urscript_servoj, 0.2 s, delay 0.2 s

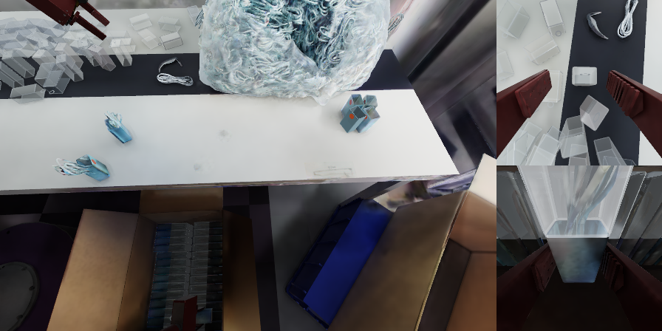R joints -3 64 -45 -53 -154 -23 145, 346 -536 248, 20 -16 -97, 65 76 1, 41. L joints -24 66 -31 -67 -62 71 -1, 731 298 778, 41 -28 -87, -56 -83 0, 64. Camera 622 -505 1169, 28 30 -91, 73 -68 0
servoj([-0.0572, 1.1086, -0.7864, -0.9217, -2.6956, -0.4091, 2.5302]) # right
rq_move(142) # right
servoj([-0.4248, 1.1537, -0.5333, -1.1733, -1.0887, 1.2454, -0.0212]) # left
rq_move(77) # left

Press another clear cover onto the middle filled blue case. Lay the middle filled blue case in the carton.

servoj([-0.1144, 1.1317, -0.7288, -0.8302, -2.6719, -0.3775, 2.4642]) # right
rq_move(255) # right
servoj([-0.4260, 1.1554, -0.5338, -1.1742, -1.0902, 1.2460, -0.0205]) # left
rq_move(78) # left
